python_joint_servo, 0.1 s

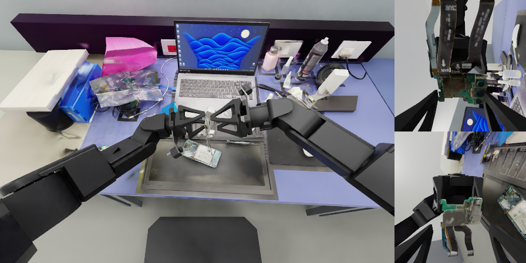R joints -26 33 49 -92 -110 -3 49, 494 -32 193, 4 94 -33, 15 -33 -93, 74. L joints 28 -22 -61 59 -39 41 58, 513 9 182, 3 -96 27, 11 -26 -96, 59. Torso joints 26. Base. Camera 218 27 616, 50 0 -86, 0 -100 0
right.servo_j([-0.453, 0.575, 0.850, -1.602, -1.925, -0.053, 0.852])
right.gripper.move(0.074)
left.servo_j([0.488, -0.376, -1.065, 1.037, -0.678, 0.724, 1.014])
left.gripper.move(0.059)
torso.move(0.026)
base.move(0.000, 0.000, 0.000)

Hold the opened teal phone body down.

right.servo_j([-0.410, 0.624, 0.846, -1.682, -1.910, -0.245, 0.739])
right.gripper.move(0.064)
left.servo_j([0.488, -0.490, -1.106, 1.205, -0.765, 0.480, 0.748])
left.gripper.move(0.054)
